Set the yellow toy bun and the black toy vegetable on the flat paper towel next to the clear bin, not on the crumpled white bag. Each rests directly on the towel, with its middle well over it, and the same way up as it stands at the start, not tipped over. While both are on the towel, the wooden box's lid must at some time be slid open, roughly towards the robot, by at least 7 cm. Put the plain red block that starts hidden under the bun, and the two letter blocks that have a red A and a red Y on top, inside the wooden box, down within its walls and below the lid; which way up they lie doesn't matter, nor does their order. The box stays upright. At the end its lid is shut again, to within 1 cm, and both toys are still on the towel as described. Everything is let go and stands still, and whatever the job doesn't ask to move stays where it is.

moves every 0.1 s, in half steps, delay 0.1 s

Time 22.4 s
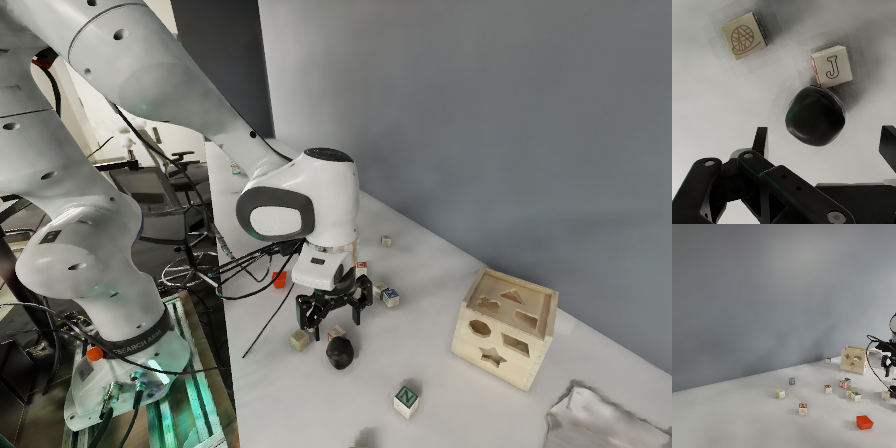C526 R498613348500600500591500541081e405475347

R510578495
R512570497
R512560497
R512542499
R512526501
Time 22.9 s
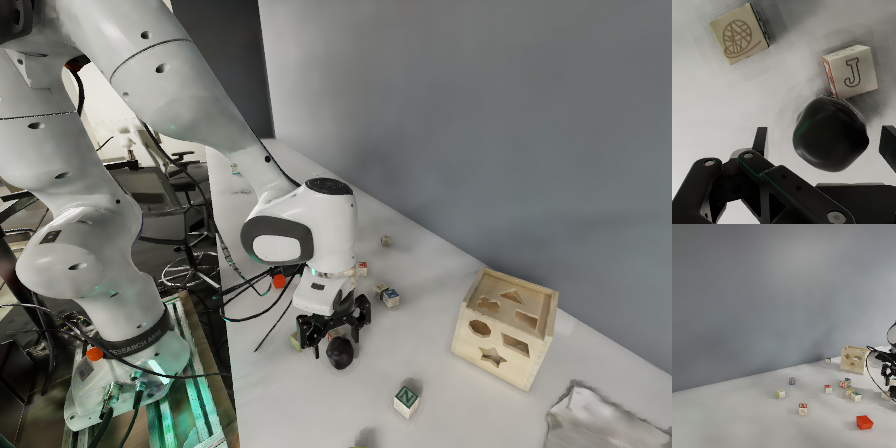C526 R497625347499600500592501540081e415477351

R514514501500496500460
R514508503502496500460
R514506503502496500460
R514506501502498500460
R514506499500498500460
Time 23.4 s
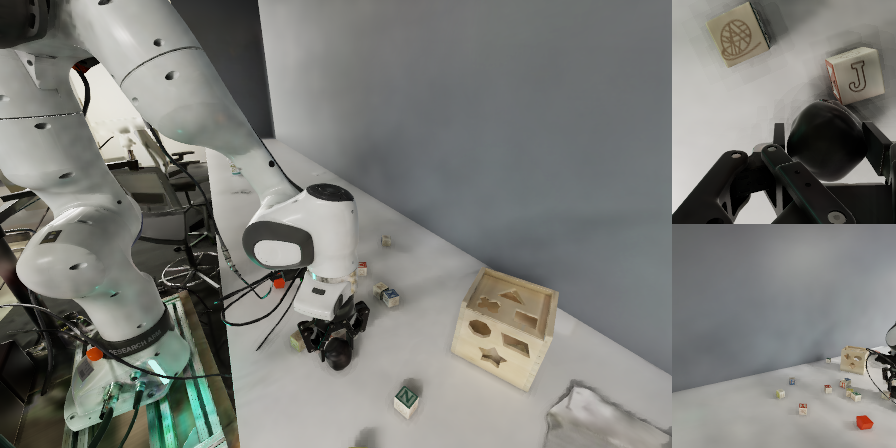C526 R498626348499600500591500541054e417477352

R510506499500498500460
R508482497498498500460
R506458495500496500460
R513434485500484500490
R518414474500474502490
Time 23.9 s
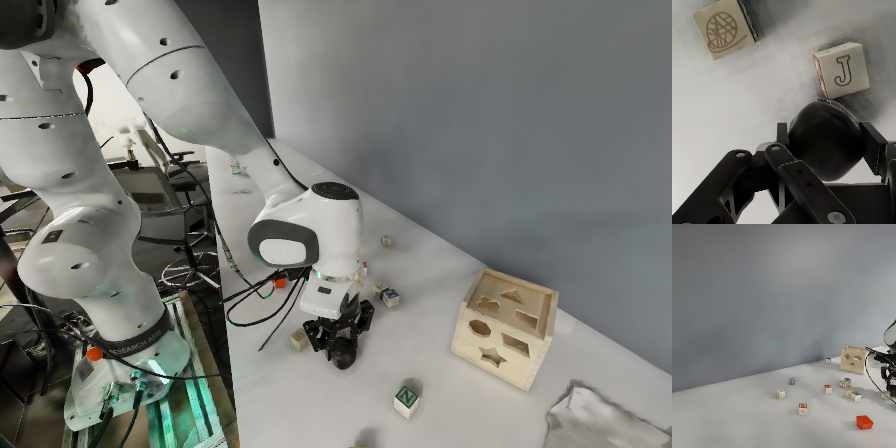C526 R500625348500600500590500543054e418478352

R528410459500464500490
R537416448500458500490
R544434437498454500490
R548452431498450502490
R551468429496448504490
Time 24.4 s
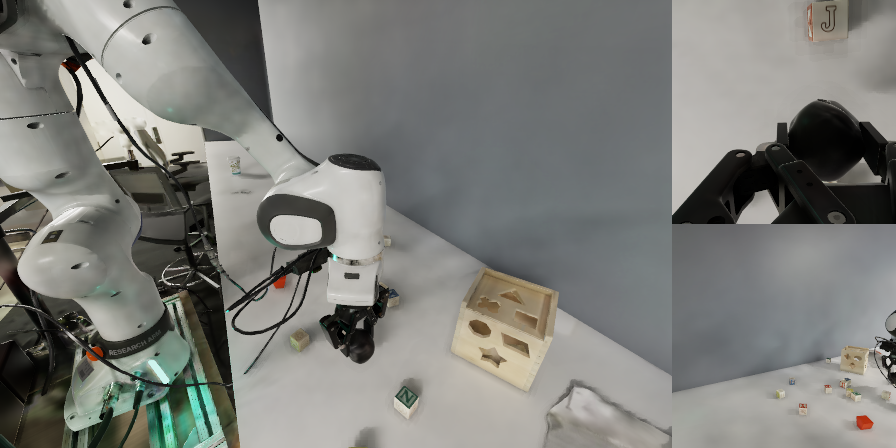C526 R510611340502600501576498565054e415477350

R555482428498448504490
R559492428499448506490
R560498430497446506490
R560498430497446506490
R560498432498446504490
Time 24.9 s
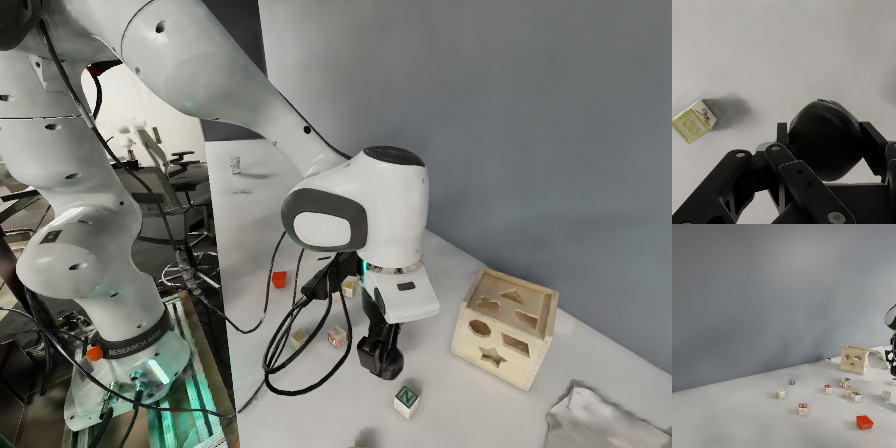C526 R520609329502600501552499586054e422479351

R558498434498446504490
R556498432498446504490
R556496434499448506490
R556496438501448506490
R558496440501448506490
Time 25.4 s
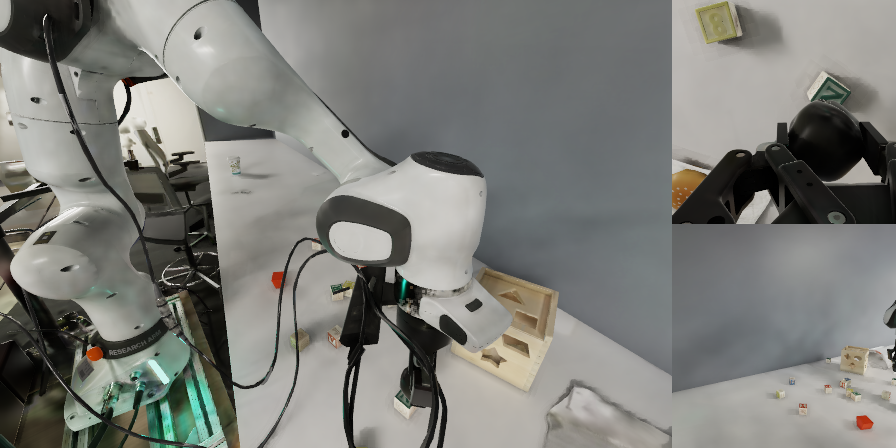C526 R532609317501600499515500599054e434484352

R558498440500446504490
R558498440500446504490
R558498438502446504490
R560496438502448504490
R562496436502448504490
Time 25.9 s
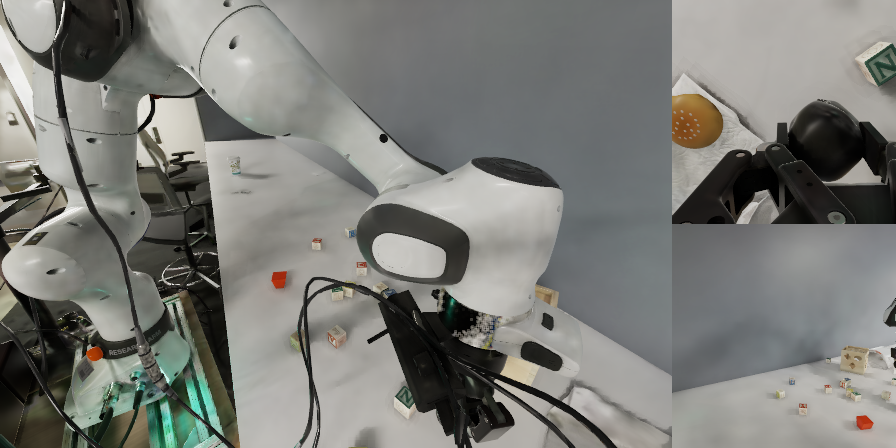C526 R541609307501600499483501599054e443490351

R564496434502448504490
R566496433502448504490
R568498431502448504490
R569500427502448504490
R571508425502450504490
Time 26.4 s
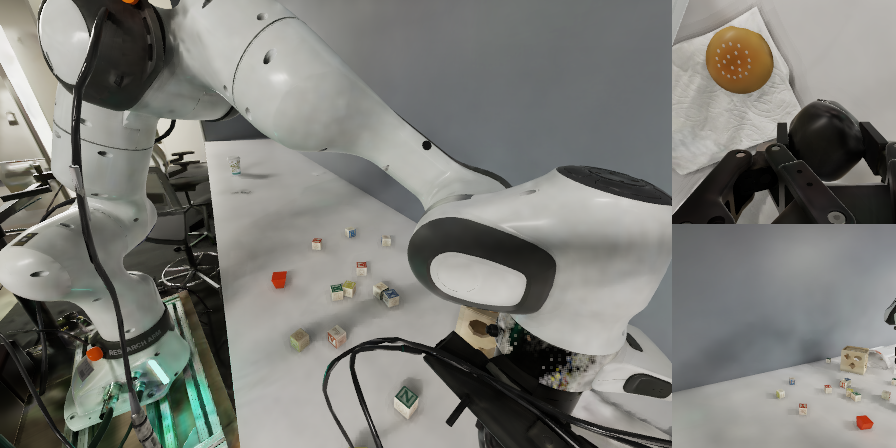C526 R553608297501600499450501587054e452498346

R573514425502452504490
R571528427502454502490
R568538431502458502490
R549532447502472502490
R538536458502480502490
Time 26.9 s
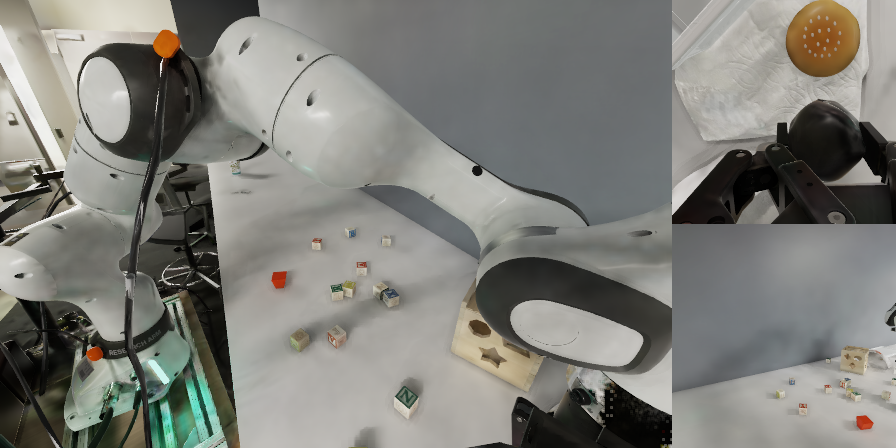C526 R564613286500600499425501567054e462510339

R527534467504486502490
R521532472504488502490
R516528474504492500490
R510522477
R506516481
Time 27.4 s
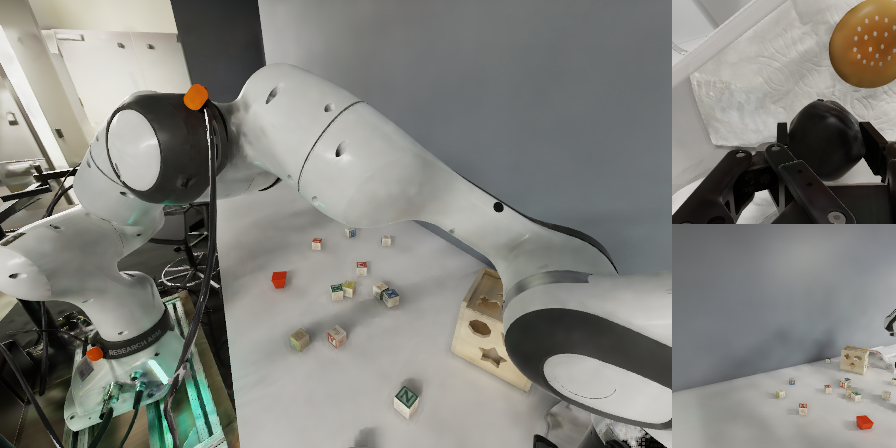C526 R569622282499600499418500557054e467520335

R504510483
R505508485
R503508486
R502508484
R504504483
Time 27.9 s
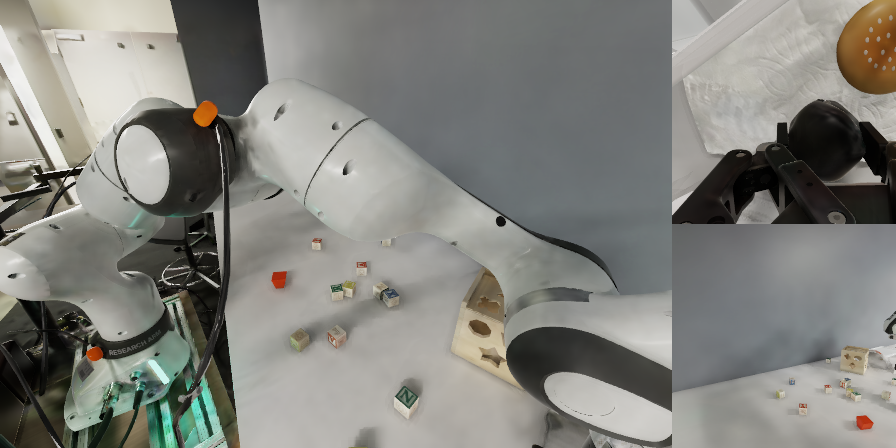C526 R569626282498600499418499557054e468522334

R504502483
R502502484
R502502484
R502502484
R502502484502504498520
R501502488500502500520
R499502492500502500520
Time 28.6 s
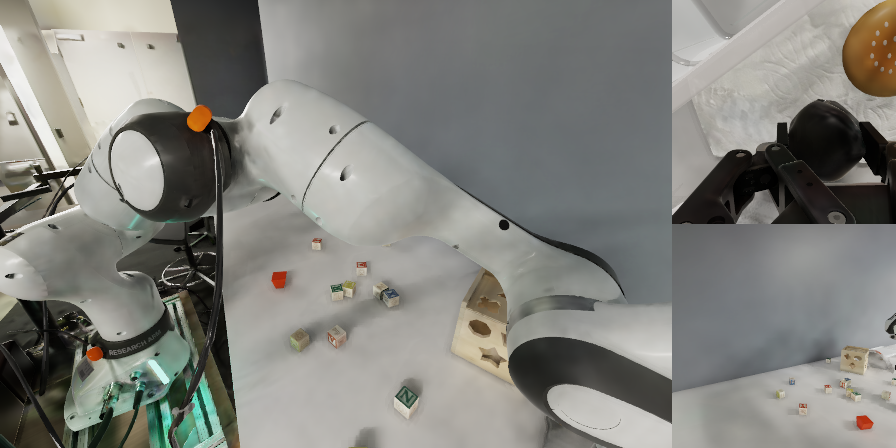C526 R569626280500600501418499558057e467523333

R500500498498500500513
R500494502
R500490504
R498490502
R496492502
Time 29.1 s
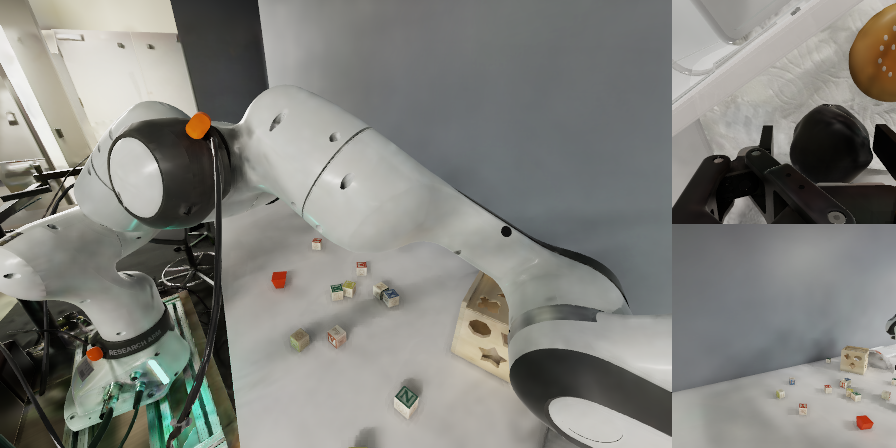C526 R570627280500600501418500558074e468524332

R494494503
R494494503
R494494503
R494496503
R492496501
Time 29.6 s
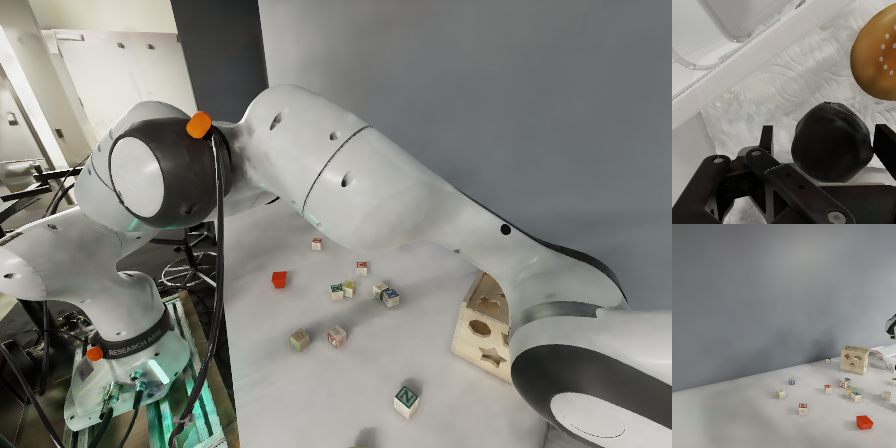C526 R570626280500600500418500557074e468524332

R492498501
R492500501
R492500501
R492500501
R494500501
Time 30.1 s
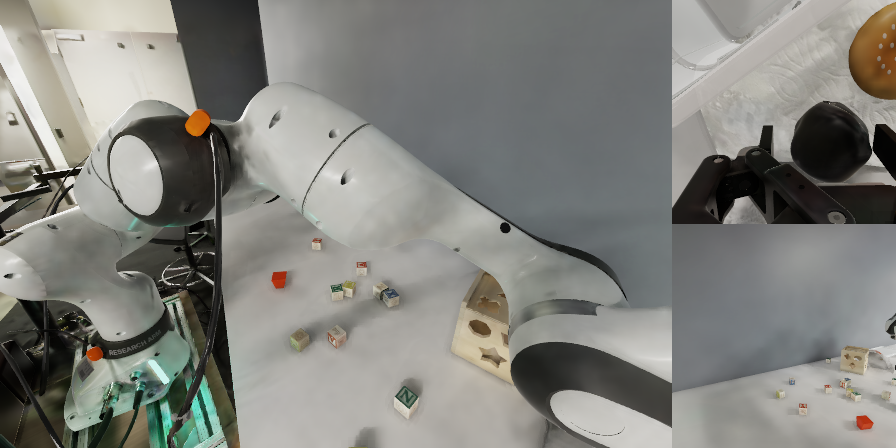C526 R570626280500600500418500558074e467523332

R496500500
hold
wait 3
R500476500
R500454500
R503428508
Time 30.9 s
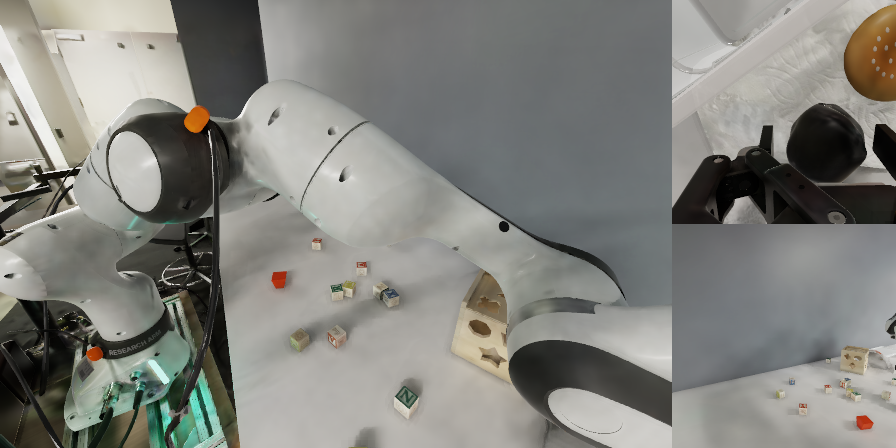C526 R569624280500600500419500558074e467522333

R505412514
R509412529500502502500
R512416541
R517430555498502502482
R520440562496502500482
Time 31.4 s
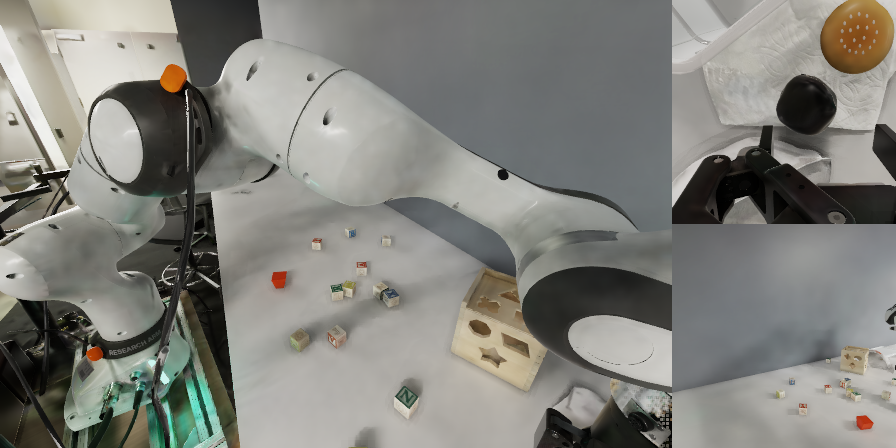C526 R569610284499600500419499558073e464516335

R523452568496502500484
R523458572496502502495
R521466576
R521468576496504502500
R523470576
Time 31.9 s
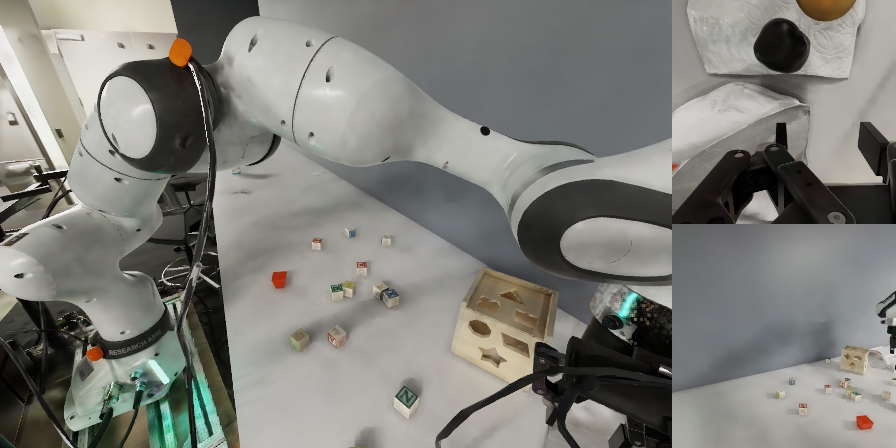C526 R573600301498600499420499560055e463512342

R523472576
R526472578496504500500
R526472578
R528472578
R530470578496502500500
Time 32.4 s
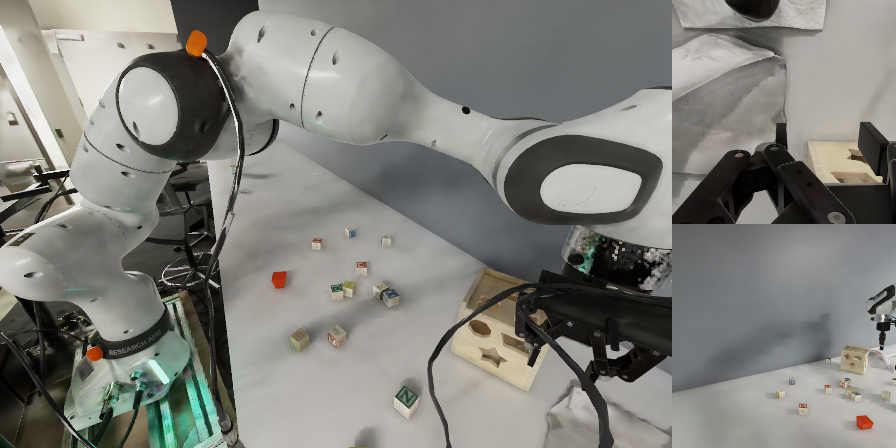C526 R576595317497600497421499561055e463510348

R530470578496502502500
R532472579
R534476581496504500500
R538484581
R540494583
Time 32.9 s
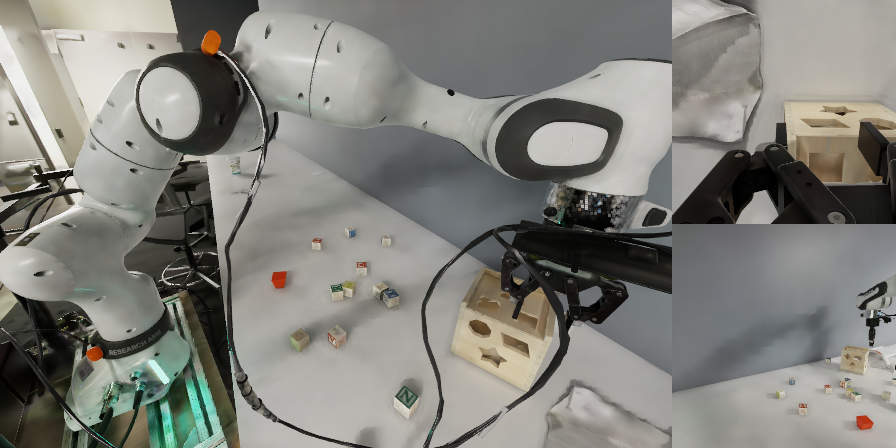C526 R578589333495600496422499563055e463510353

R542502584498502500500
R544512584
R546516580496502500500
R542518556
R541520548
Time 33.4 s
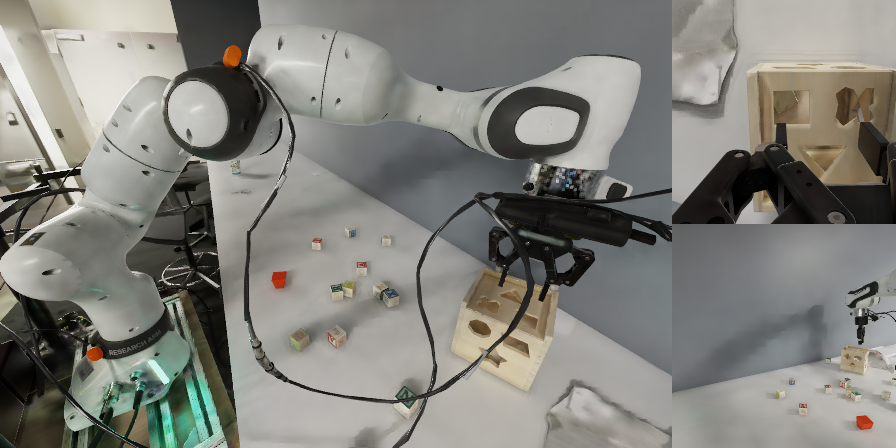C526 R581588349494600495423499564055e465514358

R538520543
R536518539
R534516537
R529514525
R526514524
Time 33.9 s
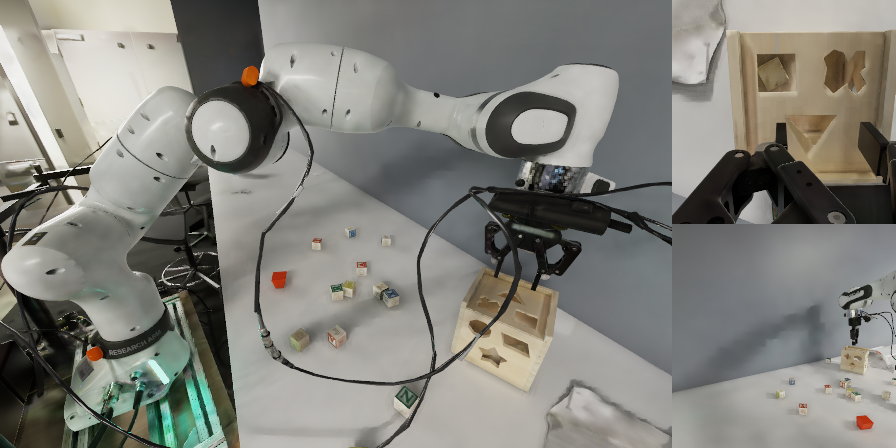C526 R584589356494600494423499564055e468518361

R526514520
R524514520
R524514522
R524514524
R524516524
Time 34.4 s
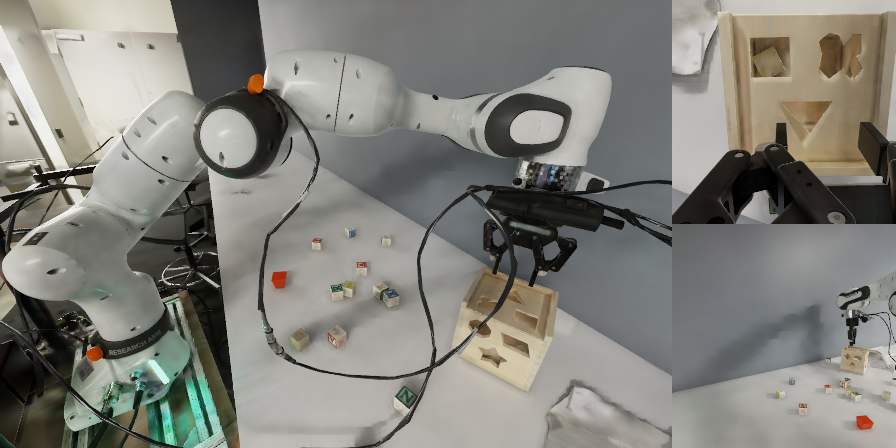C526 R585590359494600494423499564055e469520362

R522514518
R521514512
R519512506
R518510504
R518510504
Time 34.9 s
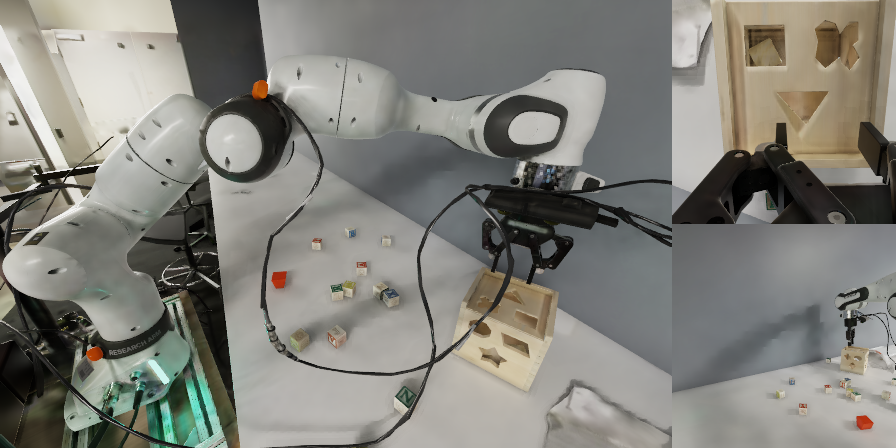C526 R585591361494600494423499564055e470522362

R518510504
R518508504
R518502502
R516492500
R510486499
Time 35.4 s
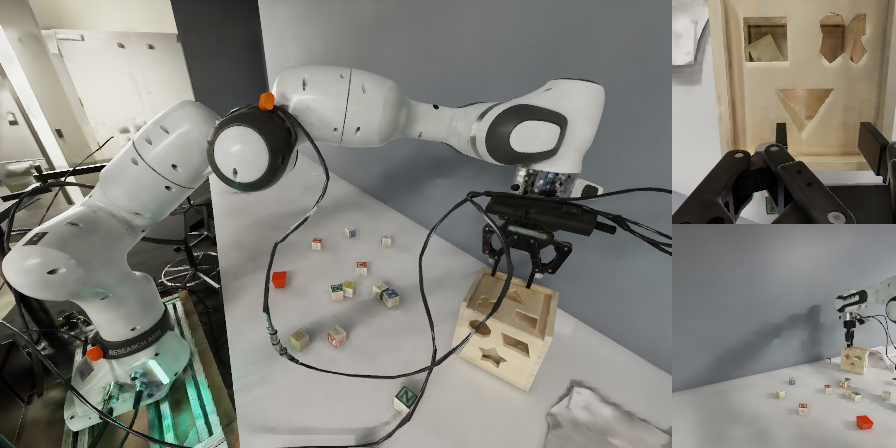C526 R586594361493600493423499564055e471525362

R504486500
R500490502
R496496502
R496500502
R496502500
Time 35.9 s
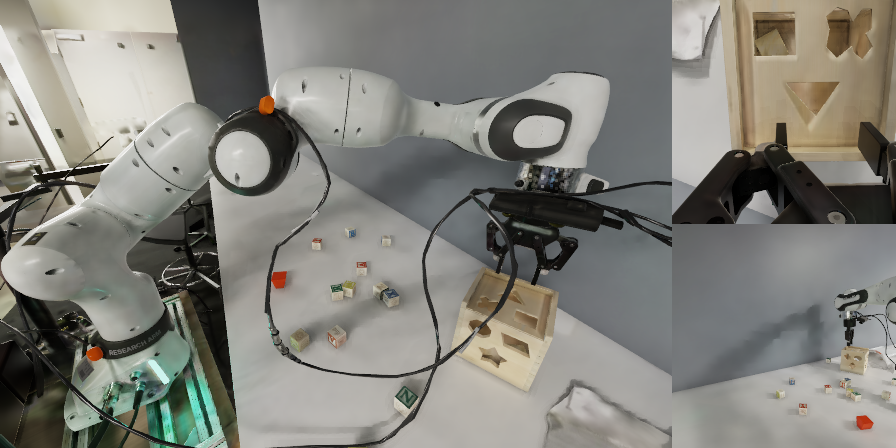C526 R588592361495600494423500564055e472526361

R496502500
R496502500
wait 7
R500496502
R500496500
R500496500
hold
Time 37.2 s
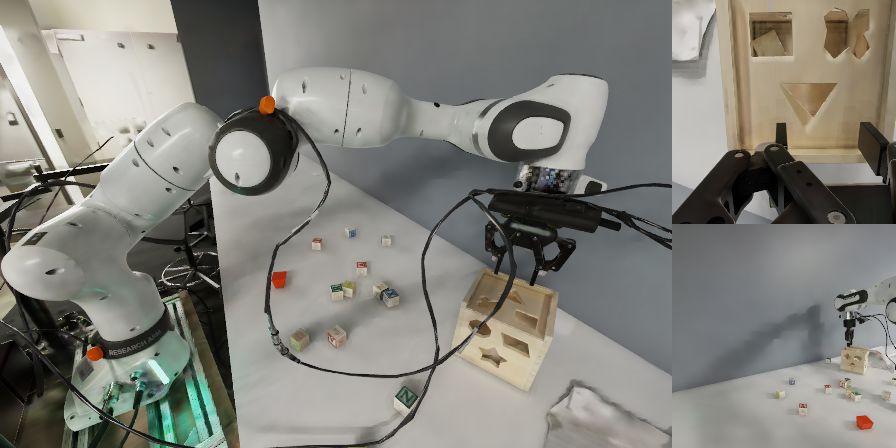C526 R587592361494600494423499564055e472526362

hold
hold
hold
hold
hold
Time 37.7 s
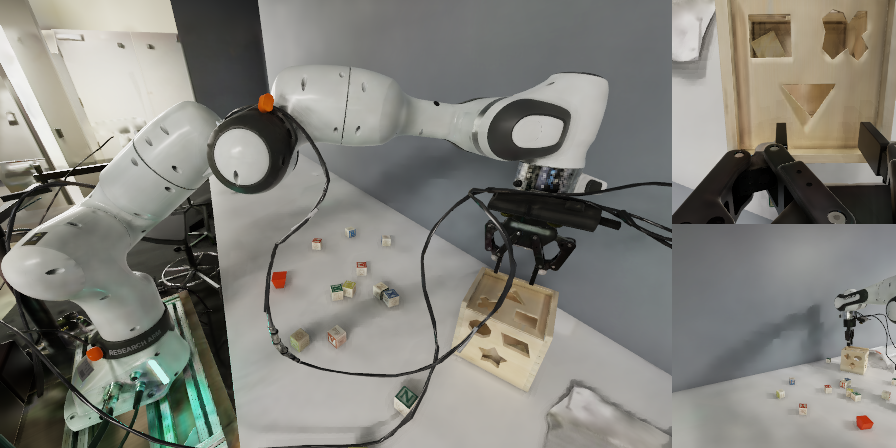C526 R587592361494600494423499564055e471525362

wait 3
R503508494
R505516487
R505524487
R507530487
R505534489
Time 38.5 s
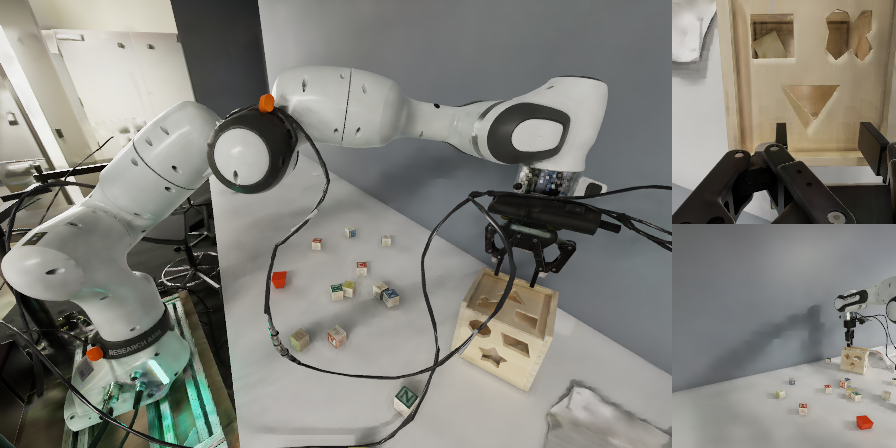C526 R587594361494600494423500564055e471525362

R505534491
R505532493
R505530493
R506528495
R506526497
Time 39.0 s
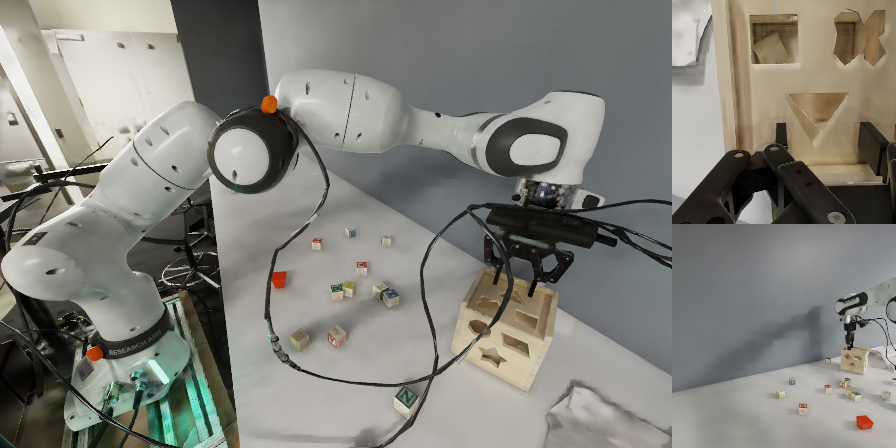C526 R587598360494600494424500564055e471525362

R506526497
R506524499
R506526499
R506530499
R502530496
R497530490
R488530481
R479530470
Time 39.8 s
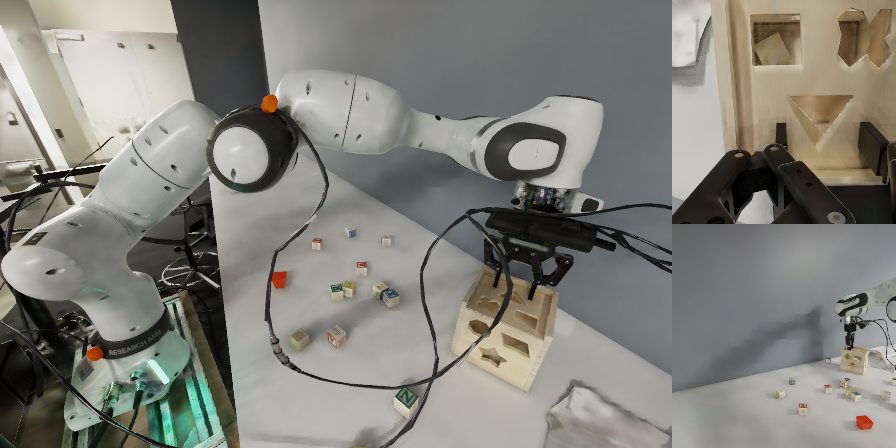C526 R588599359495600494424500565055e470523361

R468530455
R458530444
R452530436
R447530433
R445530433
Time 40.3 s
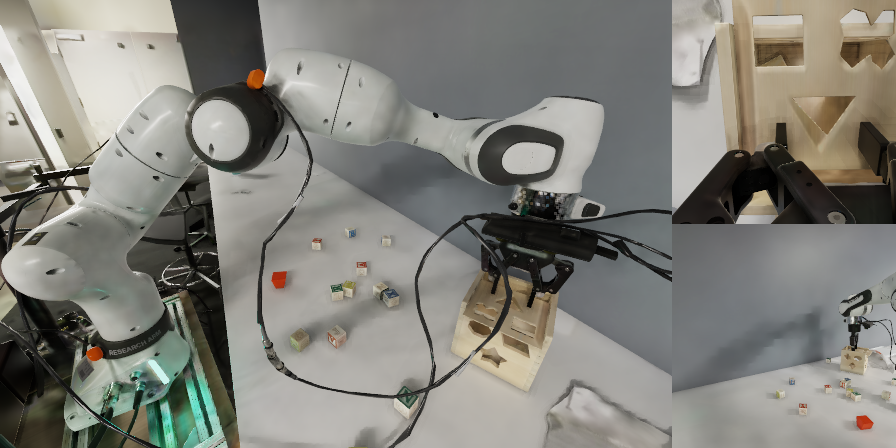C526 R583599354496600494424501565055e467516361

R445530433
R445530435
R448530439
R459530452
R464530457
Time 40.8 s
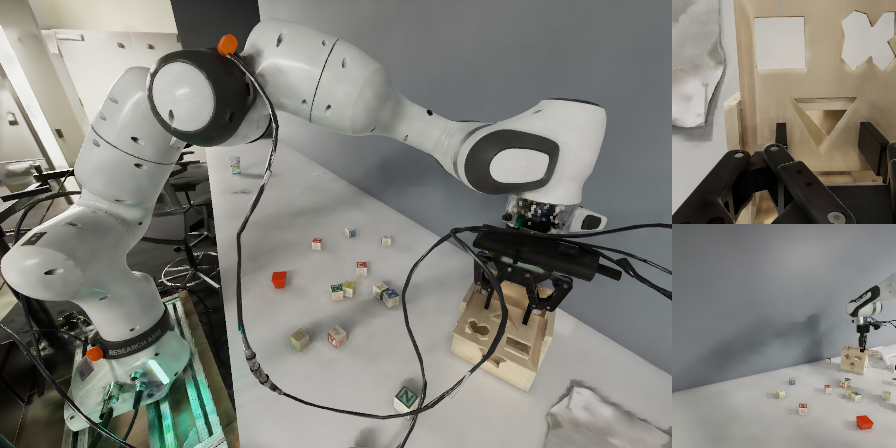C526 R575599344495600494424500565055e461507358

R470530463
R473530466
R475530470
R480530476
R482530478
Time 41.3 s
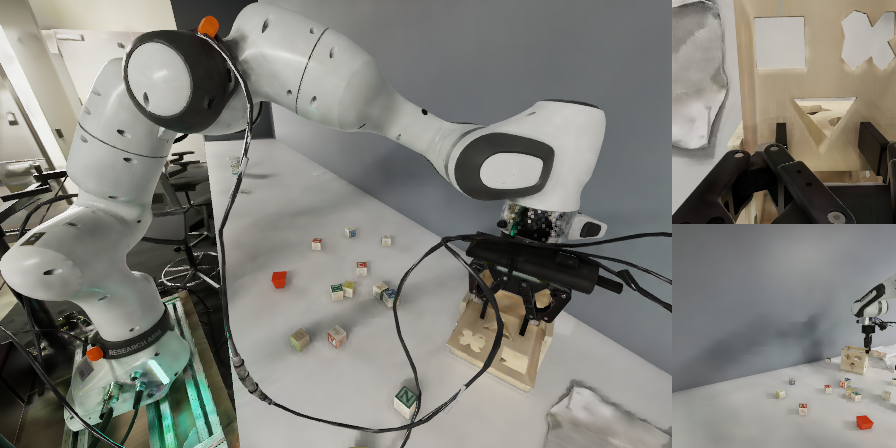C526 R571599338496600494424501565055e458503357

R482530480
R482530478
R482530478
R484530481
R489530485
